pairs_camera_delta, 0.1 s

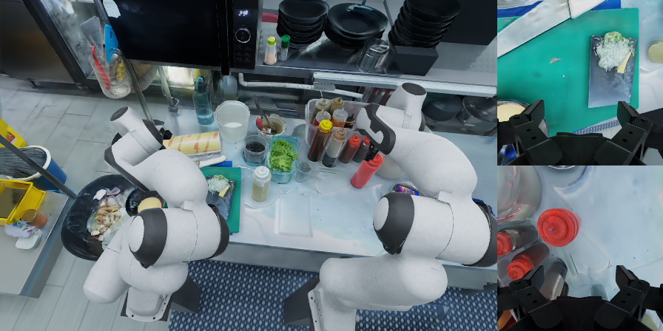R 482 -58 1079, -2 51 86, -46 76 -46, 85. L -301 21 1094, 31 56 77, 93 -3 -36, 85. Camera 1165, 2 -53 -85

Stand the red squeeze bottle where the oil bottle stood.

R: position x=+52 y=-4 z=+17 rotation rx=-1.3 ry=-1.4 rz=-0.9 grip=+1 | L: position x=+0 y=+0 z=+0 grip=+1
